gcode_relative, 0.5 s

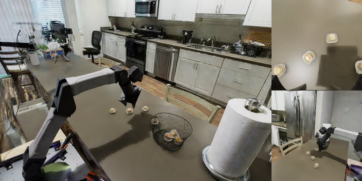R 503 -22 110, 49 25 -83, 43 -90 -1, 49. Camera 74 -534 578, 59 65 -48, 75 -66 3

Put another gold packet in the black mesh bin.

G91 G1 X3.5 Y16.8 Z-25.6 A-0.1 B-0.1 C0.5 S48.9
